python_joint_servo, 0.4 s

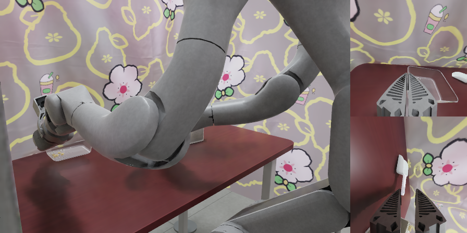R joints -50 16 -36 -72 -100 -67 14, 576 -137 65, 81 -48 -34, 35 -8 93, 49. L joints 63 32 -3 -110 -45 36 2, 610 276 78, 84 -21 -50, -13 -97 19, 3. Camera -353 692 438, 67 -69 -27, -72 -70 0
right.servo_j([-0.878, 0.281, -0.631, -1.264, -1.744, -1.174, 0.242])
right.gripper.move(0.049)
left.servo_j([1.095, 0.562, -0.056, -1.924, -0.780, 0.634, 0.036])
left.gripper.move(0.003)

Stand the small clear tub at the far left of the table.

right.servo_j([-0.954, 0.290, -0.668, -1.345, -1.752, -1.207, 0.197])
right.gripper.move(0.050)
left.servo_j([1.143, 0.498, -0.136, -1.950, -0.801, 0.638, 0.160])
left.gripper.move(0.000)
